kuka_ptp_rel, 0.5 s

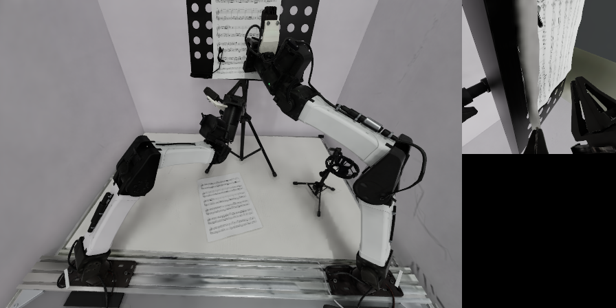R joints 44 113 124 12 20 -9, 452 -45 561, 86 35 36, -38 93 0, 9. L joints -50 133 108 74 -20 -59, 435 -21 444, 66 -25 71, -71 8 70, 0. Camera -178 1 665, 76 1 -65, 3 -100 1

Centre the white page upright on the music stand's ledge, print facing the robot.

R: GRIP(9.0)
L: PTP_REL {A1 0.42, A2 4.91, A3 12.82, A4 -5.32, A5 -1.79, A6 0.97}
